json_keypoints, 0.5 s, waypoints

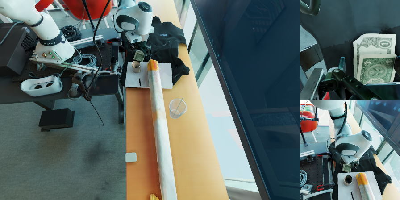R 474 12 46, -16 12 -98, 94 -28 -19, 80. Camera 511 -707 763, 3 45 -89, 100 -6 0
{"arm": {"points": [493.4, -3.0, 163.9, 427.1, 25.8, 55.8, 521.4, -2.1, 36.9]}}

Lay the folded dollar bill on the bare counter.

{"arm": {"points": [495.3, -2.2, 159.3, 432.1, 24.5, 48.8, 526.7, -4.8, 33.1]}}
